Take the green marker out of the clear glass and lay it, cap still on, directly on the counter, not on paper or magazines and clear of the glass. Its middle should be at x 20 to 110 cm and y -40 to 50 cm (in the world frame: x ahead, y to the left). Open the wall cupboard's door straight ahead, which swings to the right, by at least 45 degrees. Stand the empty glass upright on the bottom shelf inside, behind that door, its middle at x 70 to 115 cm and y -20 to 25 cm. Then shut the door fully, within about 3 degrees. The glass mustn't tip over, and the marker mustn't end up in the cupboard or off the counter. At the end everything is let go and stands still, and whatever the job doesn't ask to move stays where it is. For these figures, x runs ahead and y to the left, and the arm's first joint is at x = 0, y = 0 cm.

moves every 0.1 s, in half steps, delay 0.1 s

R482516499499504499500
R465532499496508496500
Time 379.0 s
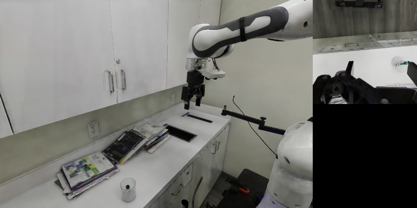C519 R544566419498600493429493430088e628489337

R425564496491516494500
R391590494489522492500
R364610493484528490493
R350620496482530487493
R342624498479532487492
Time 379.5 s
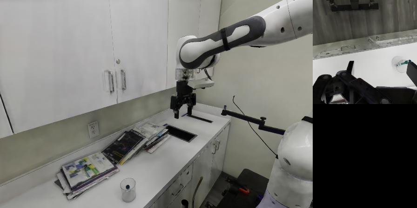C519 R531578417501599489422494438083e618487346

R339624501479532487500
R337624503479532487495
R339622501482534487500
R337622500482534487494
R337620500480534489500
